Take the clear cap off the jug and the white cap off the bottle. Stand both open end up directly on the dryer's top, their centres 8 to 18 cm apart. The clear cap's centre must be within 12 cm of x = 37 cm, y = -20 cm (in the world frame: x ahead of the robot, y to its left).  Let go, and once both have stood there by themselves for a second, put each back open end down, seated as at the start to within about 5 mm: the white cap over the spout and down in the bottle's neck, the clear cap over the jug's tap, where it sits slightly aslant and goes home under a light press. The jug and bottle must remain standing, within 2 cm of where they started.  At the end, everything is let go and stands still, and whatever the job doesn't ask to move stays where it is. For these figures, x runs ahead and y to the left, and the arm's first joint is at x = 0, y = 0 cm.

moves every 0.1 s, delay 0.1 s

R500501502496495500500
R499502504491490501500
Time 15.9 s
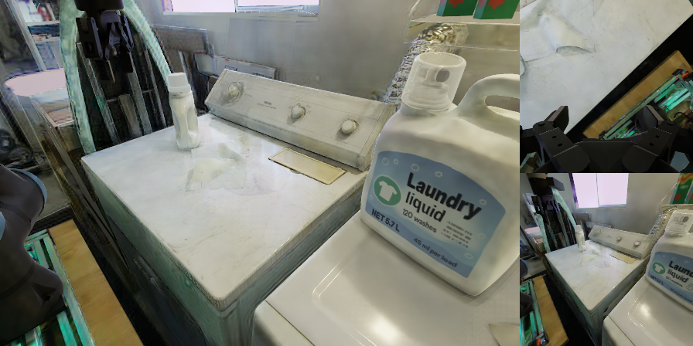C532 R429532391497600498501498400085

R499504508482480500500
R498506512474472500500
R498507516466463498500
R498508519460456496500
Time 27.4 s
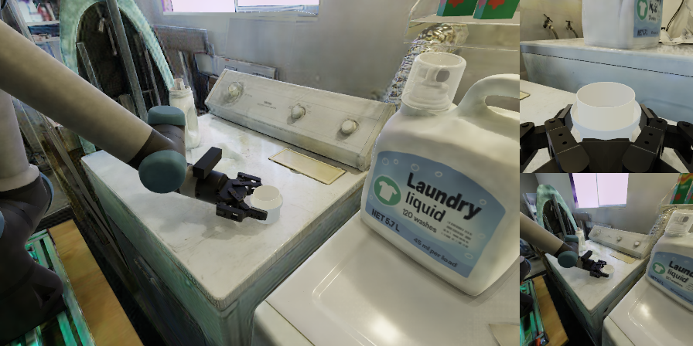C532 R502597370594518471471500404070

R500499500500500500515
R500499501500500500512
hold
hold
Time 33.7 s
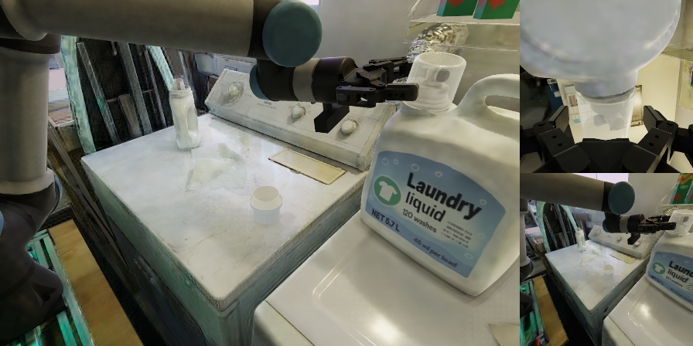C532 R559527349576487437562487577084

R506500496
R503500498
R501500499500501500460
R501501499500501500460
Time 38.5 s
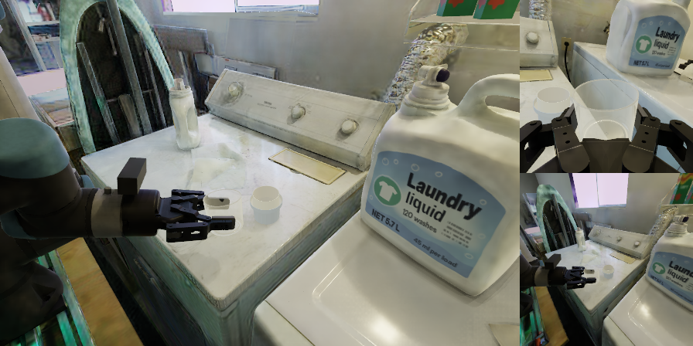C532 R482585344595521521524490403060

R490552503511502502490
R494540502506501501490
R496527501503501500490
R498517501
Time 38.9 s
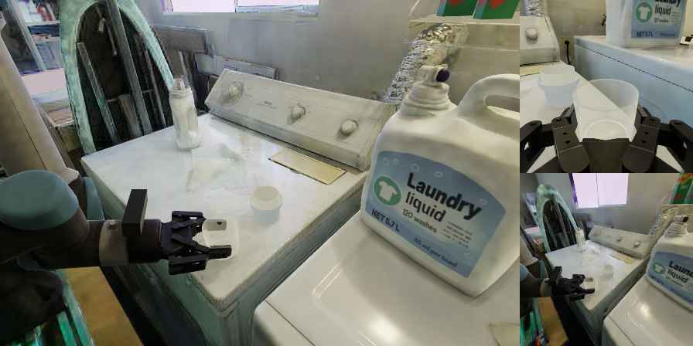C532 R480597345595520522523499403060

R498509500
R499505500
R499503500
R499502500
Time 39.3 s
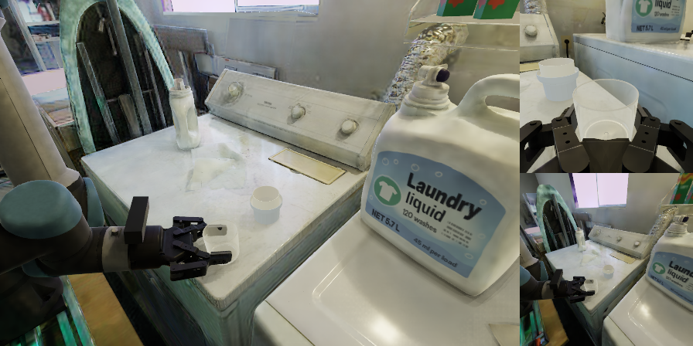C532 R480599345596520522522499403060

hold
hold
hold
hold
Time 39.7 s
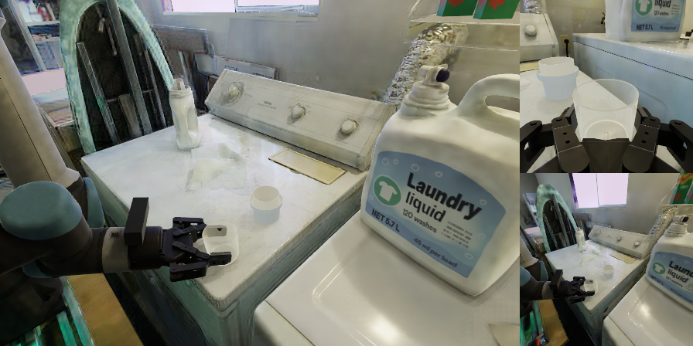C532 R480599345596520522522500402060

hold
R500499500500500500525
R500499500500500500525
R500499500500500500525
R500499500500500500525
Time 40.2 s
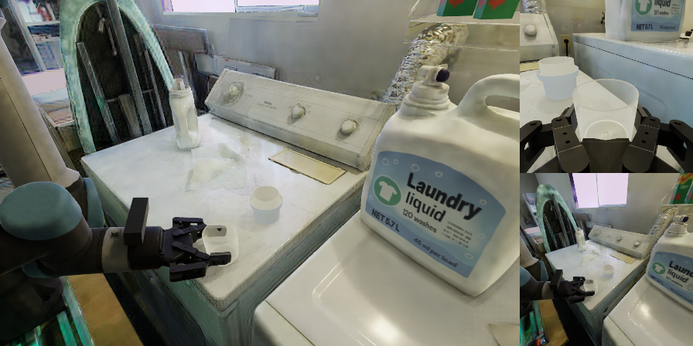C532 R480599345596520522522500402064

R500499500500500500521
R500499500500500500505
hold
hold
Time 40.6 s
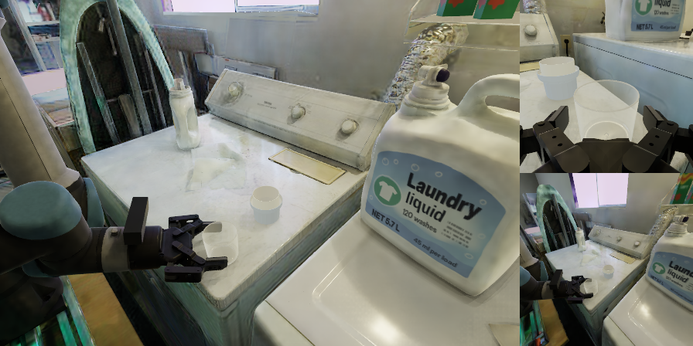C532 R479599345596520522522500402085

hold
hold
hold
hold
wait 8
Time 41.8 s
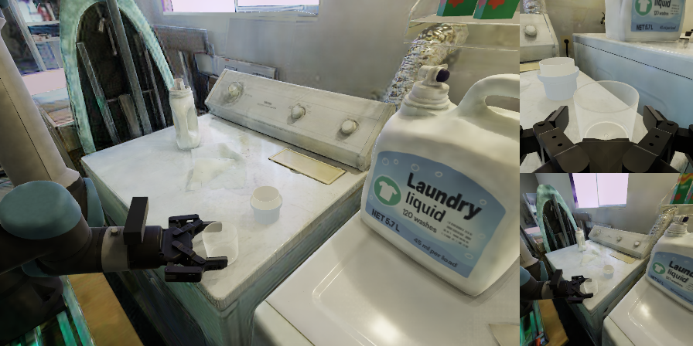C532 R480599345596520522522500402085

hold
hold
hold
hold
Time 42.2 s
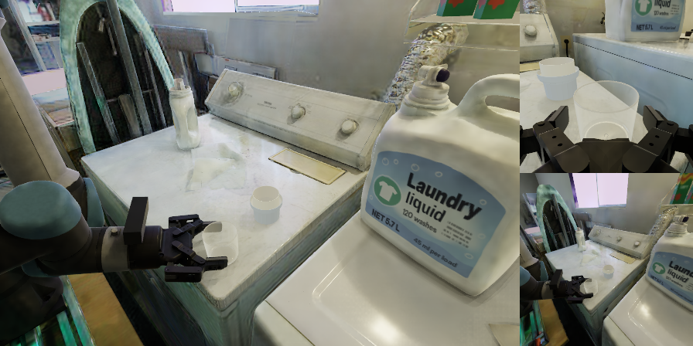C532 R480599345596520522522500402085

hold
R500500500500500500460
R500500500500500500460
R500500500500500500460
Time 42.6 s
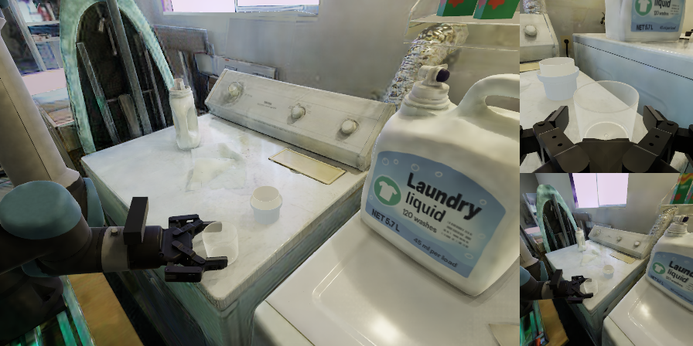C532 R480599345596520522522500402084

hold
R500500500500500500460
R500501500500500500460
R500501500500500500460
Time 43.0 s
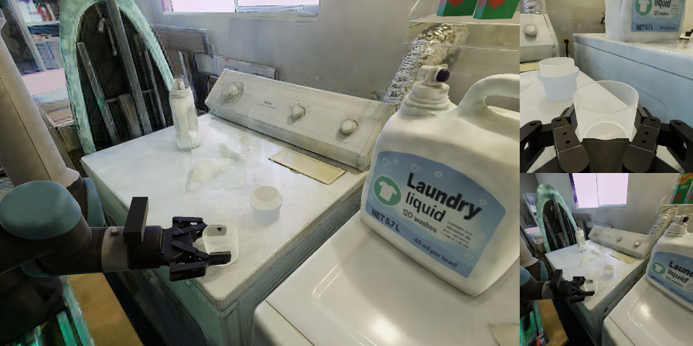C532 R480599345596520522522500402060

R500501500500500500460
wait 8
R500491500
R500482500
R502463500496500500490
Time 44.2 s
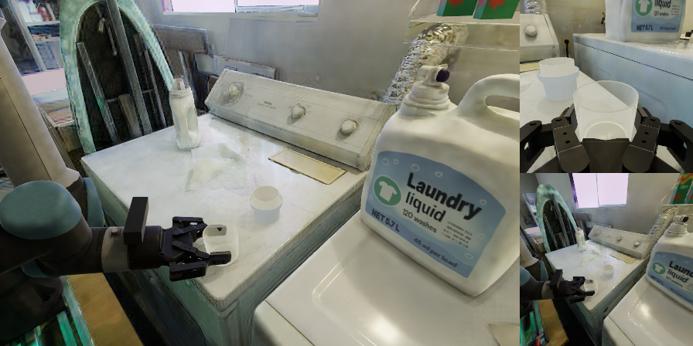C532 R480598345596520522522500403060

R504446499492499499490
R510429499481498498490
R515417499472497497490
R521411499461497495490
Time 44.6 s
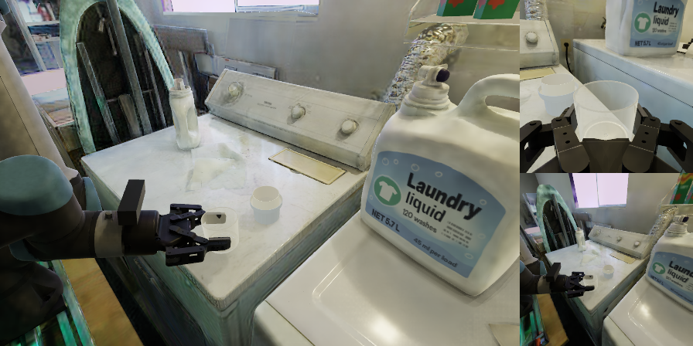C532 R481585344596521520523490403060

R525408499454496494490
R529409498448497493490
R531410498444497492490
R534413498441498492490
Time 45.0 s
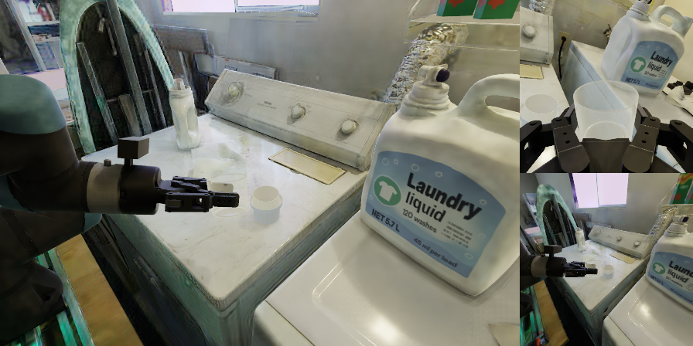C532 R488564343596523514524453415060

R535414497439499492490
R537417497437500492490
R539419497436501492490
R542423498435503493490
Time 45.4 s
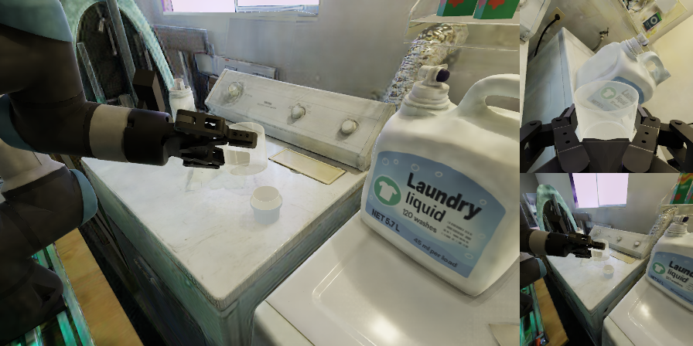C532 R497543342598521503520416450060

R544426499435504494490
R548432500434507496490
R550436501434509497490
R555443503434511499490
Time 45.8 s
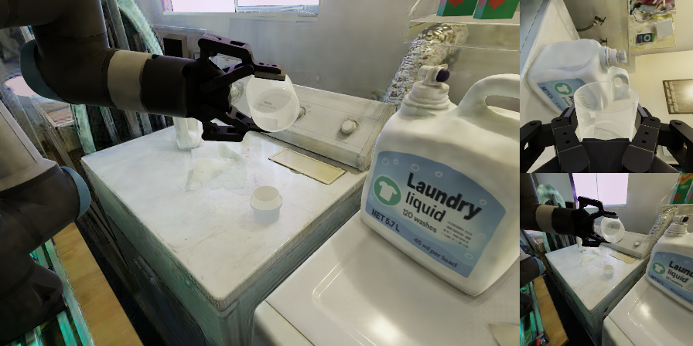C532 R508526341598514489514401501060

R558449504434513500490
R562458506435516503490
R565465508436519505490
R568475510438522508490
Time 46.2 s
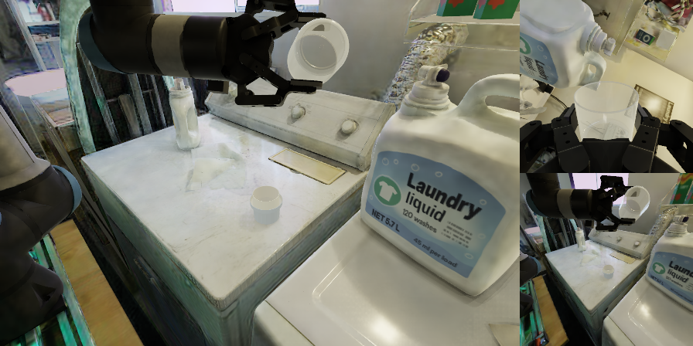C532 R520515341597505475516413546060

R570482511440525511490
R572489512444528515490
R574494513448530517490
R571500513456528518490
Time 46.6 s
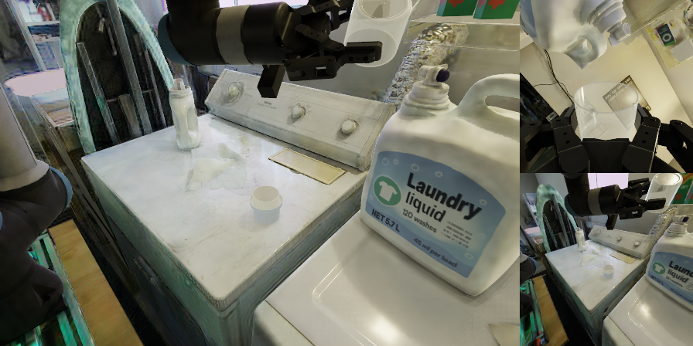C532 R540509342588493453538452579060

R568505512463526518490
R556509510474520514490
R546512508483514510490
R530510506490508506490
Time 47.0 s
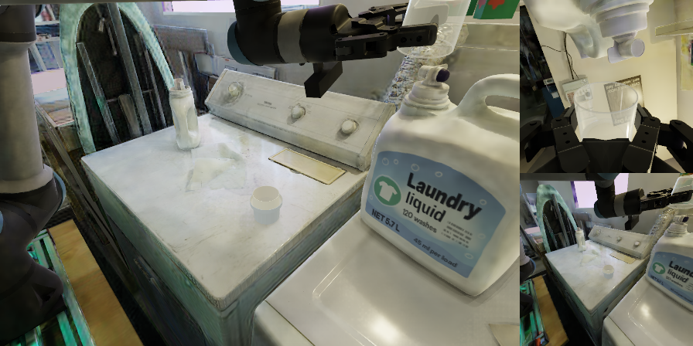C532 R555510344578489439559482579060

R518507505495504503490
R510505504498502502490
R505503504
R502502503
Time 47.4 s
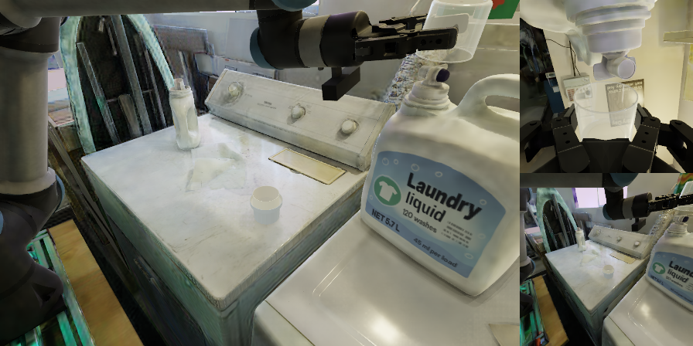C532 R559512345576488437562487577060

R501501503
R500501503
R500501502
hold
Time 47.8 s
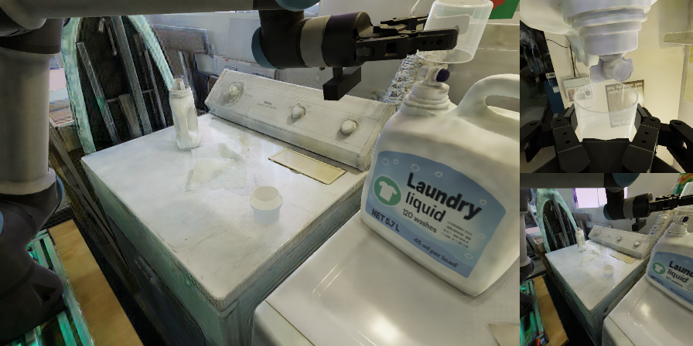C532 R560512346576489436562487577060

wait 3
R500505500
R499510501501500499490
R499520503
R499529505
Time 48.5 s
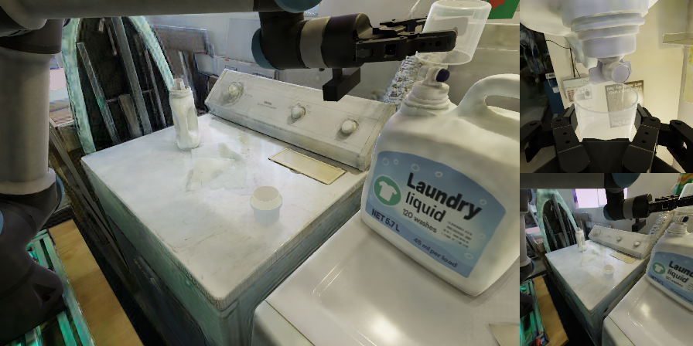C532 R560513346576489436562487577060

R500534505
R500536506
R500534505
R500531504
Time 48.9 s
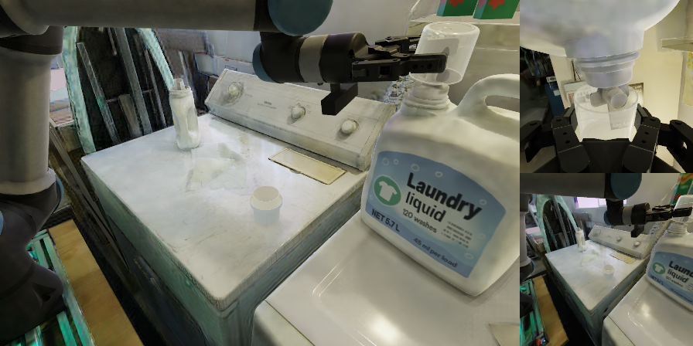C532 R560521347576488436562486577060

R500527504
R500524503
R500518502
R500513501
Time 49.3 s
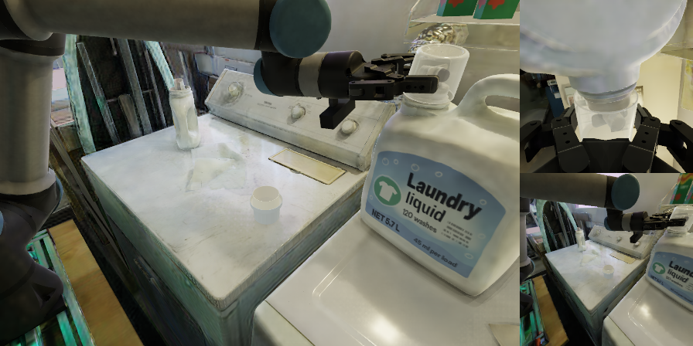C532 R560526348576488436562486577060

R500508501
R500505500
R500503500
hold
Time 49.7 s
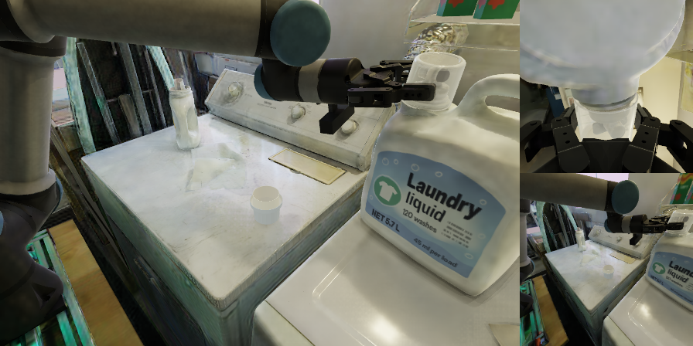C532 R560528348576488436562486577060

hold
hold
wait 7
R500502500500500500525
R500502500500500500525
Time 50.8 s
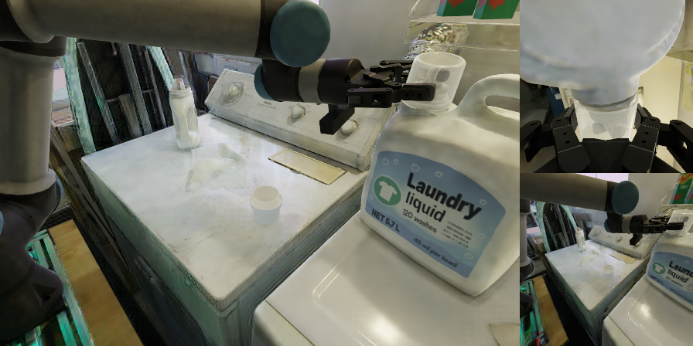C532 R560528348576488436562486577060

R500502500500500500525
R500502500500500501525
R500501500500500501520
R500500500500500501505
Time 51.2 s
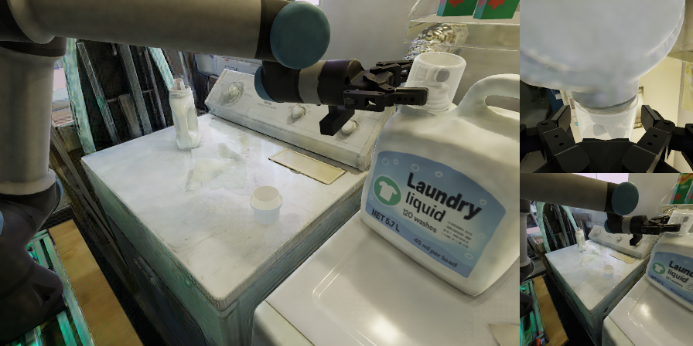C532 R560529348576488436562486577082

hold
hold
R500497500
R500497500
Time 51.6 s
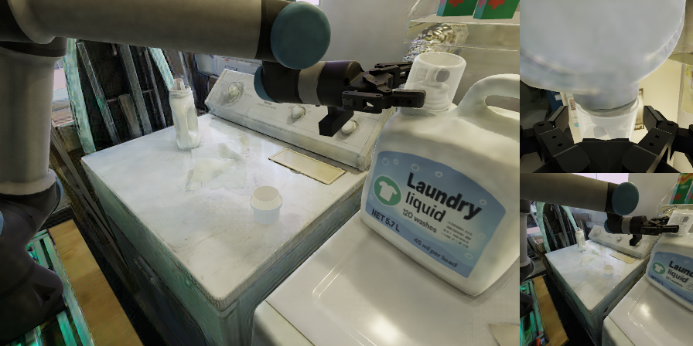C532 R560529348576489436562486577085

R500498500
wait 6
R492498507
R484497513
R467496526503499498500
R453496536506499496500
